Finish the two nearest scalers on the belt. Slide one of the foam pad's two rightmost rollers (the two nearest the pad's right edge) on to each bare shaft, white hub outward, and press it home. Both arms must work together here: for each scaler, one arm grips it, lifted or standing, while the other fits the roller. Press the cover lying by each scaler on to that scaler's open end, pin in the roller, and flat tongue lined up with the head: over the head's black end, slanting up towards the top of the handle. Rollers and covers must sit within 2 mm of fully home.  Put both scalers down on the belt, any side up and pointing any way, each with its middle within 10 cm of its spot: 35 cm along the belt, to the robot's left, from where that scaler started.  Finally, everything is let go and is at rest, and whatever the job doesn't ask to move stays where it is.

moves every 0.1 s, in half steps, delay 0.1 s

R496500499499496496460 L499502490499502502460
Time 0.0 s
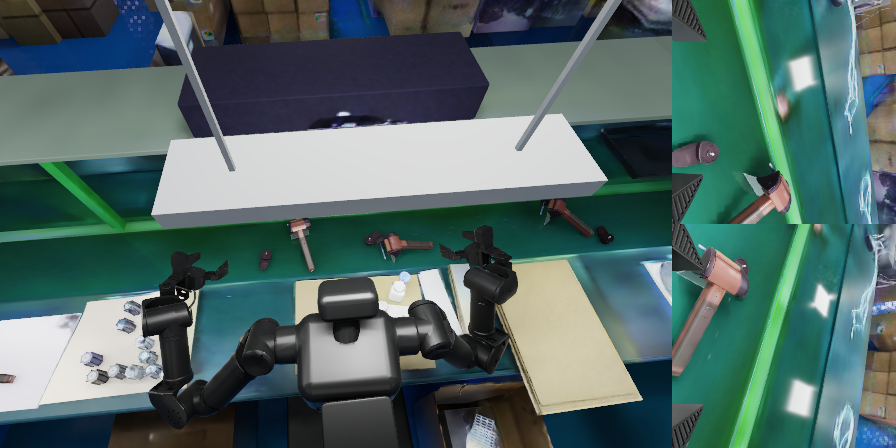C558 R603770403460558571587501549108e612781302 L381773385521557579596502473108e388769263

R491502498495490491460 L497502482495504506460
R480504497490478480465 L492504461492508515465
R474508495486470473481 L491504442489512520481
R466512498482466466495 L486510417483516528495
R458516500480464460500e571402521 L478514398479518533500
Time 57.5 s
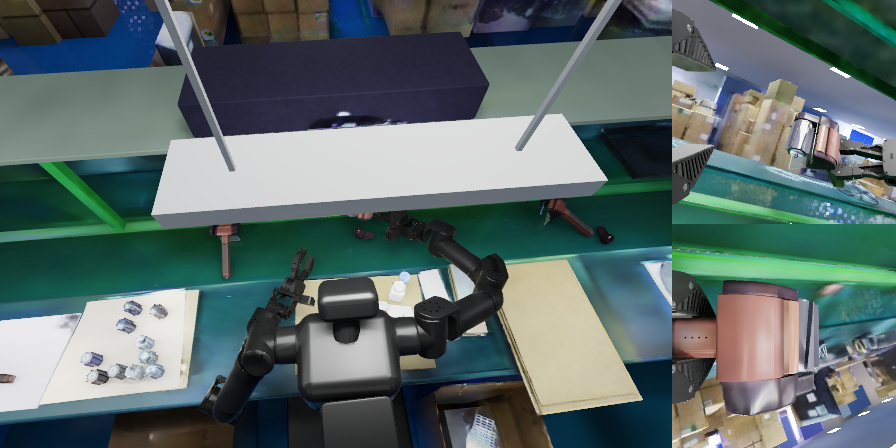C558 R536793459431521569506406534030e619751344 L467787398532484593533594504067e409787260

R534582494542498488490
R524578491534500488490
R517552493523500493490
R513536496513502496490
R511514501506502498490
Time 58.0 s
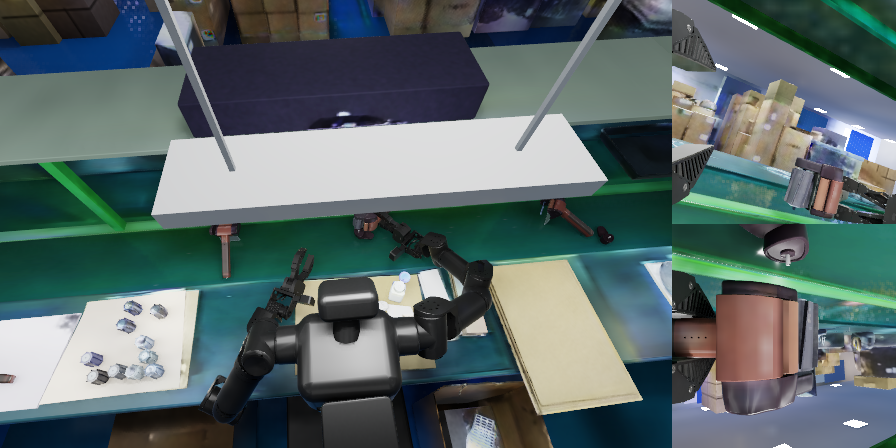C558 R540808456430505571498400505030e613759346 L466787398532484593533594504067e409787260

R507508502
R506502505e498508494
R506500505e498508494
R507500504
R505500503
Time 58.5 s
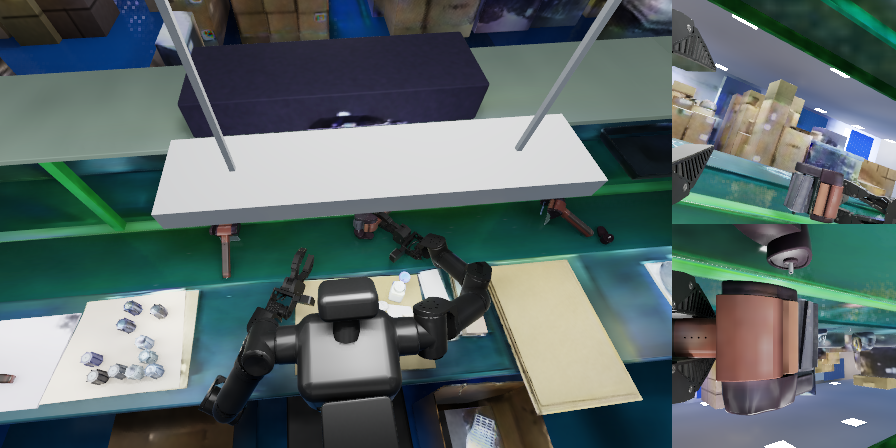C558 R541809456430505571497400505030e613761346 L466787398532484593533594504067e409787260

R505500503
hold
hold
hold
hold
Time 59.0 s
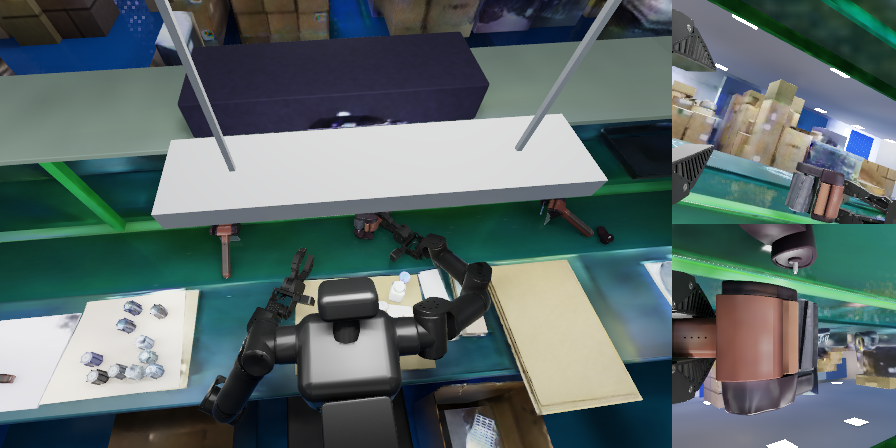C558 R541809457431505572497400505030e612761346 L466787398532484593533594504067e409787260

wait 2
R497506503
R497512503501496502490
R495512504502494501490
R498512507502494499490
R499512504
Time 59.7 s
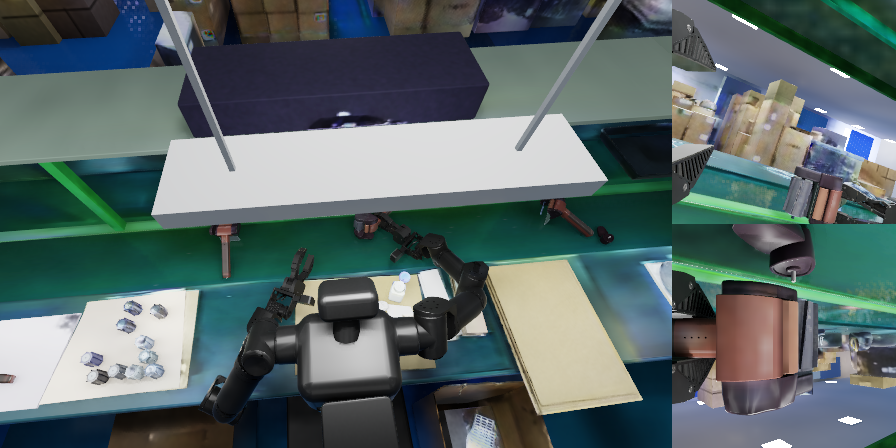C558 R541811457428505569498400504030e609763348 L466787398532484593533594504067e409787260

R501516504
R501520502
R498520501
R498518501
R498516501
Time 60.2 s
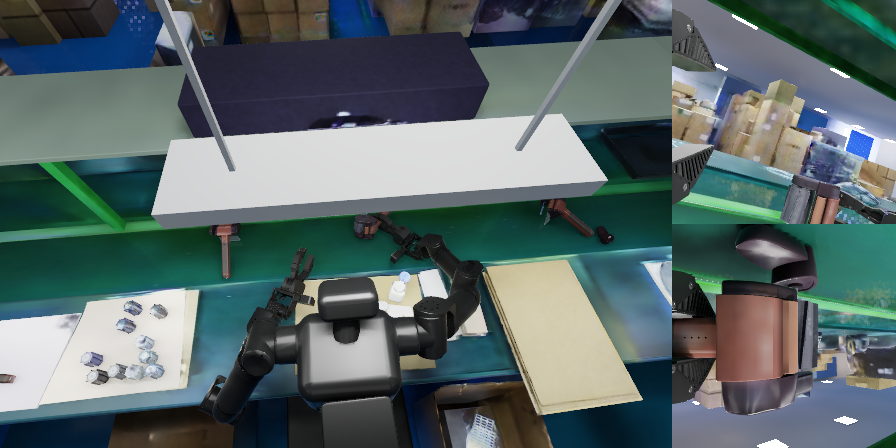C558 R541816457428505569498400504030e605765350 L466787398532484593533594504067e409787260

R498514501
R500514500
R499516498
R499516498
R499512498
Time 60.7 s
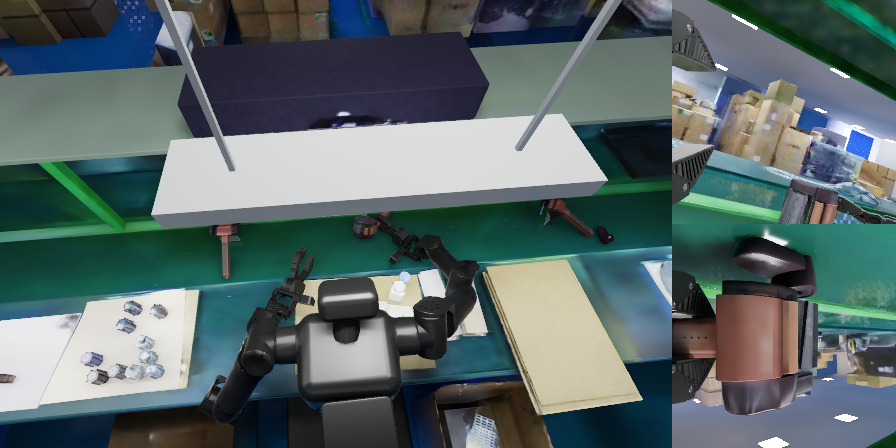C558 R541818458428503569499400503030e603766351 L466787398532484593533594504067e409787260

R501512496
R501508498
R501510498
R501508498
R499508498
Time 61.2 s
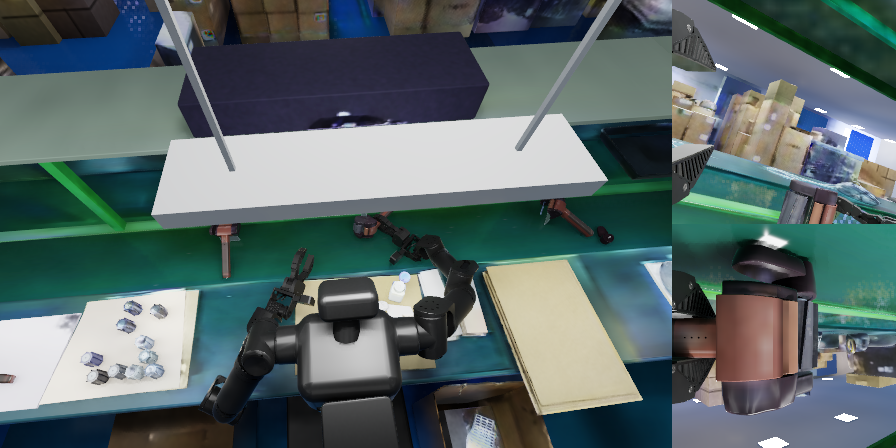C558 R541818458428503569499400503030e603766351 L466787398532484593533594504067e409787260

R499508498
R499508498
R499506498
R499494498
R499480498
R497454490489502499490
R493432490479506498490
R482434482466508499490
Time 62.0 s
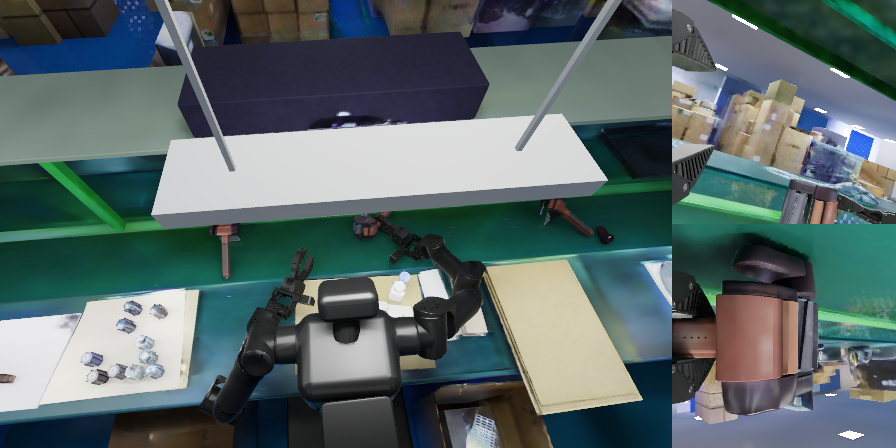C558 R541815456430515570493401515030e610761347 L466787398532484593533594504067e409787260

R472452477455510497490
R463466467453510495490
R459462468453510495490
R453460468453508495490
R448458472455508495490
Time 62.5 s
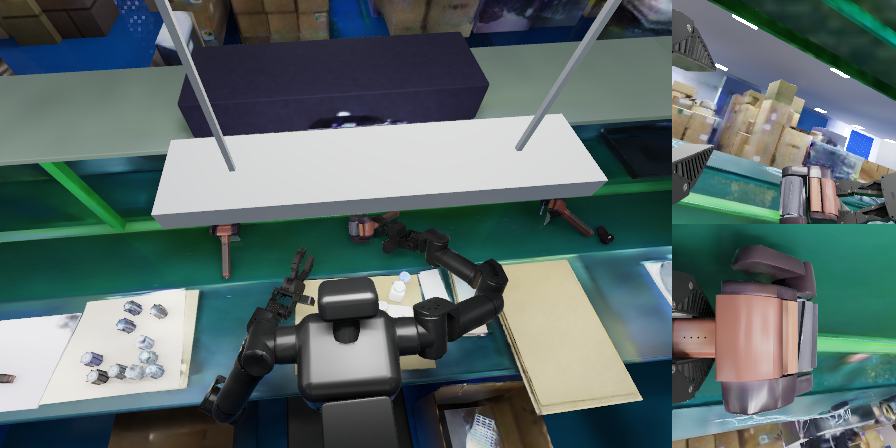C558 R535813447441554559490422561030e620752343 L466787398532484593533594504067e409787260

R441462470452508493490e481502527
R431464464452508493490e464514542
R415466458455508495490
R405472455454506493490
R387476448456504492490
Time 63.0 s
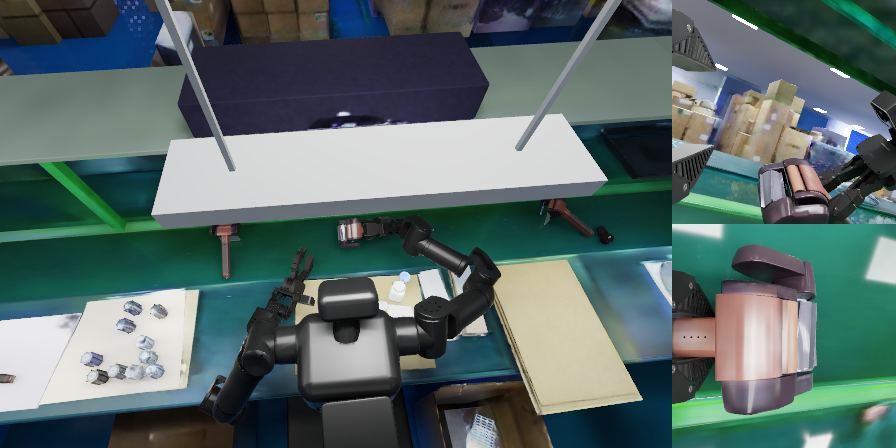C558 R520813434453584528491463593030e609753353 L466787398532484593533594504067e409787260

R376484441457504490490
R371492438466502489490
R370496441472500491490e373510558
R389502447481498493490e390514537
R404504457488498495490
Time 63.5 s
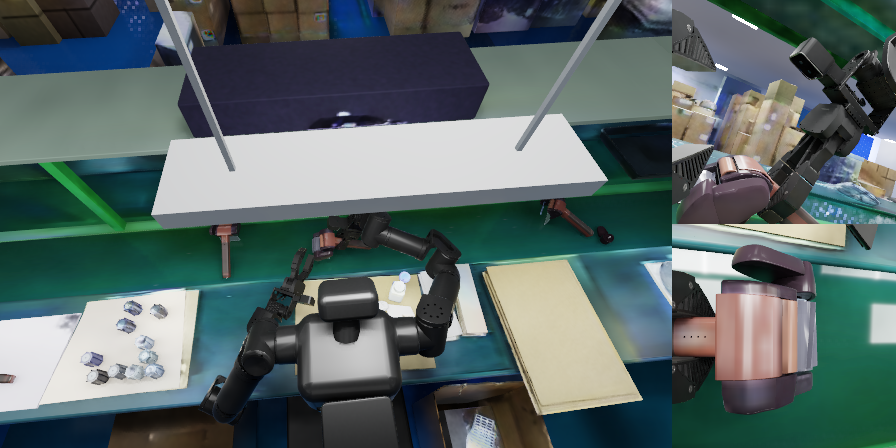C558 R491815417463593500491496599030e584755369 L466787398532484593533594504067e409787260

R437500477495500497490
R457494488498500501490
R479492500
R489490505
R496490507
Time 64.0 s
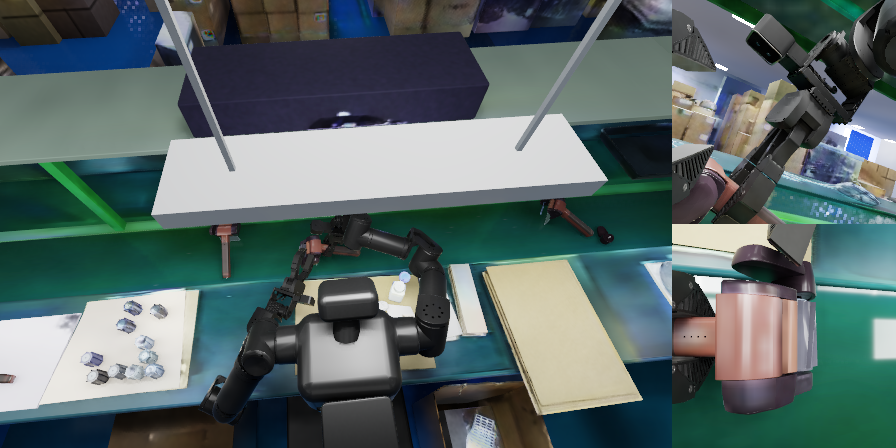C558 R482816413466594496491500600030e572756372 L466787398532484593533594504067e409787260

R495490506
R495490506
R495490506
R495492506
R497494503
R496496501
hold
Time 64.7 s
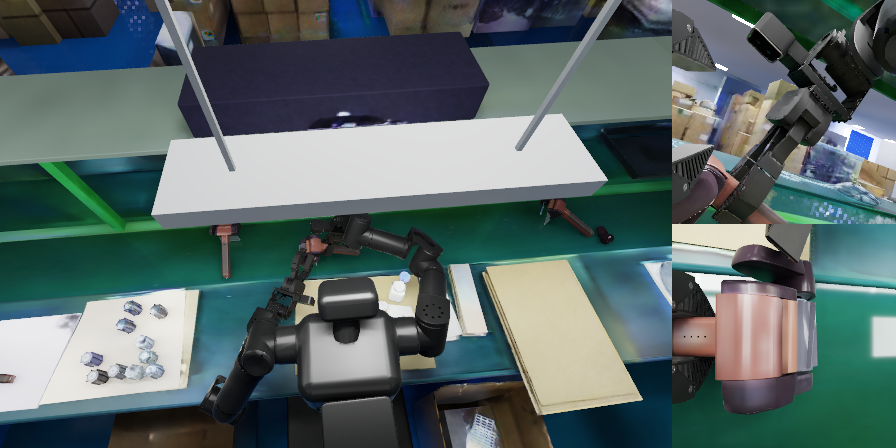C558 R482815413465594497491500600030e572756372 L466787398532484593533594505067e409787260

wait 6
R500508500
R500516500
R502530499
R504538499
R506536498
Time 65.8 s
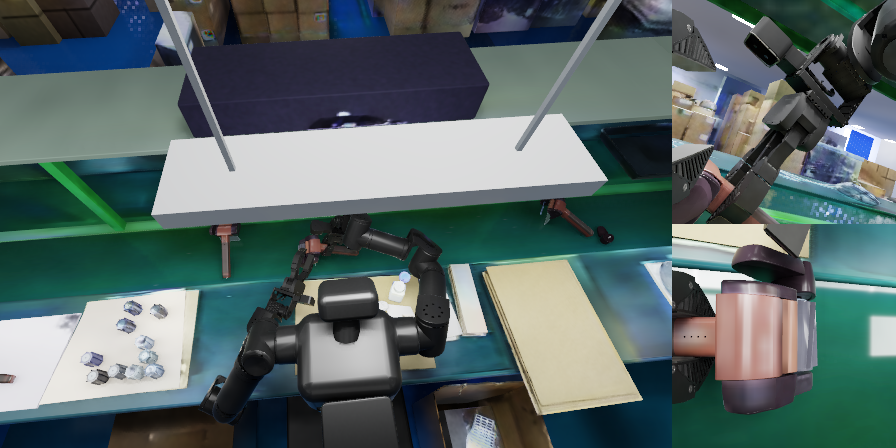C558 R481819414464593498491499600030e572757371 L466787398532484593533594505067e409787260

R504528499
R504516501499500498538
R502510499499500498538
R504506499499500498533
R506508498499500498516
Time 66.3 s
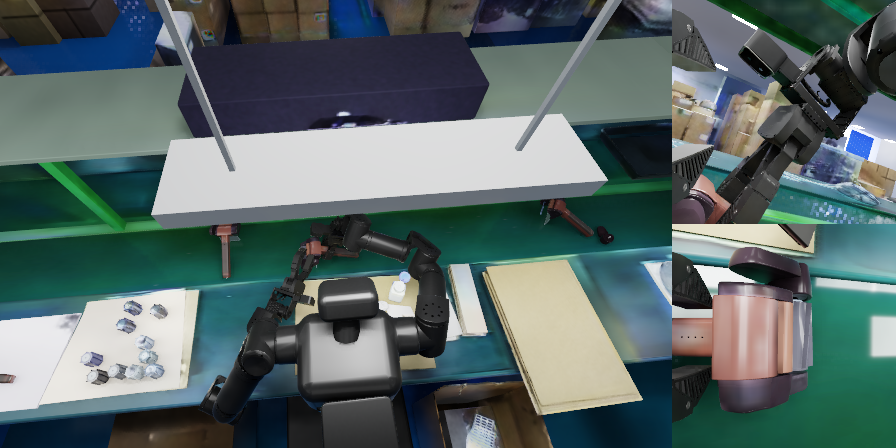C558 R481822414464593498490499600062e572758370 L466787398532484593533594505067e409787260

R510498497499502498506
R514488498
R521460500
R528438502
R535416506
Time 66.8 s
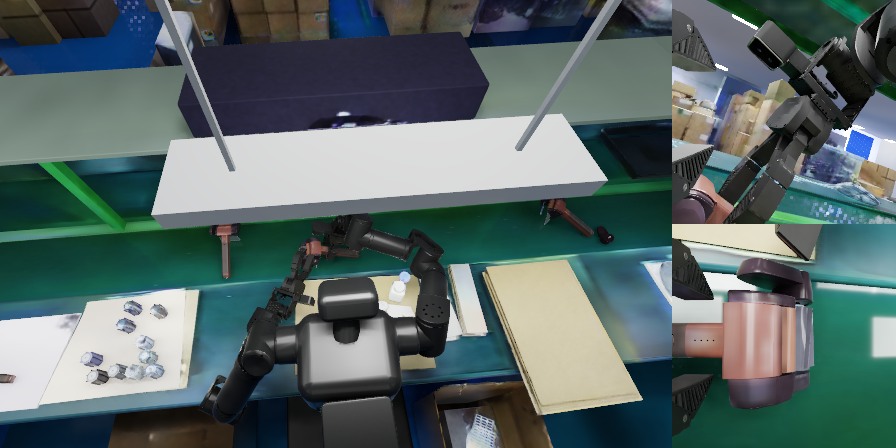C558 R484814413465594497491499600067e575755371 L466787398532484593533594505067e409787260

R539406505
R535412506
R531422505
R522448504
R516468504
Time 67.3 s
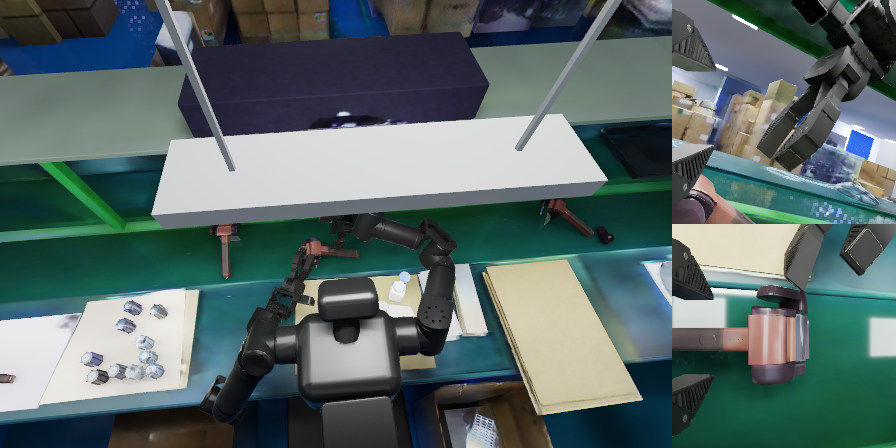C558 R492793415464593498491499600067e581745374 L466787398532484593533594505067e409787260

R510490497
R506500498
R504504499
R504504499
R504504499
R502504499
hold
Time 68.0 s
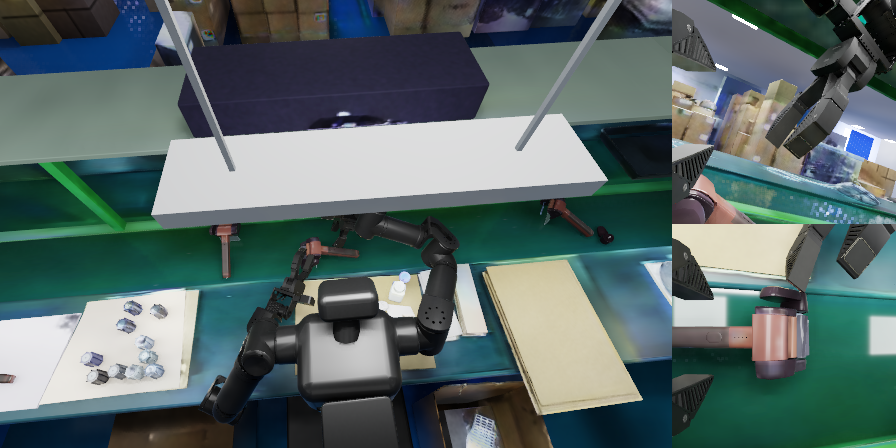C558 R493792414465594498491499600067e582743374 L466787398532484593533594505067e409787260

hold
hold
hold
hold
hold
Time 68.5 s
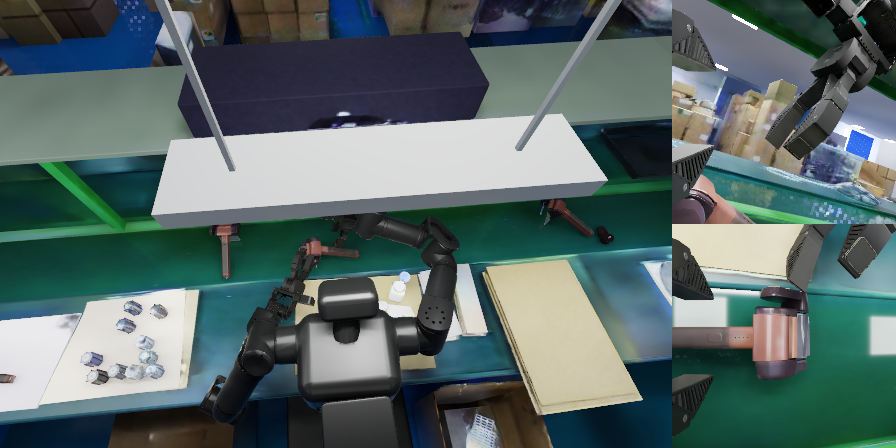C558 R493792414465594498491499600067e582743374 L466787398532484593533594505067e409787260

hold
hold
hold
hold
hold
